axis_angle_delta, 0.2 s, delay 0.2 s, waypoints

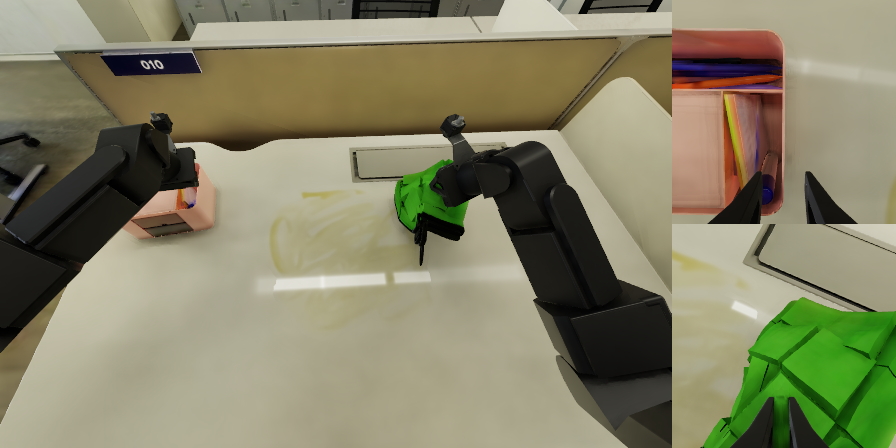R 539 -175 176, 49 26 -83, 46 -89 0, 9. L 572 350 140, 33 7 -94, 20 -98 0, 25. Base. Camera 217 24 581, 50 0 -87, 0 -100 0

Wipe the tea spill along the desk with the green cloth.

right position: 0.8 10.9 0.5; rotation: 0.21 -0.41 0.89 3.6; gripper: 0.0
left position: 0.0 0.0 0.0; rotation: -0.99 -0.04 -0.11 0.1; gripper: 2.6
base: 0.0 0.0 0.0
